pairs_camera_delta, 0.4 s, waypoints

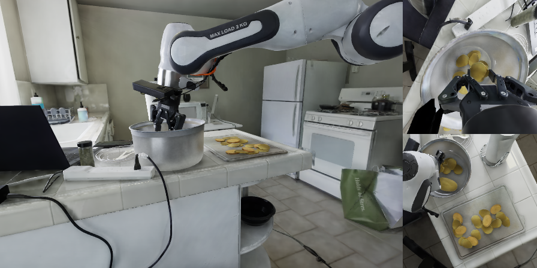R -128 8 699, -19 93 31, -80 -33 51, 57. Camera 243, -3 -98 -21

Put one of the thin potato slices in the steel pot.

position x=-14 y=+36 z=+5 rotation rx=-0.8 ry=+1.3 rz=+1.5 grip=-22
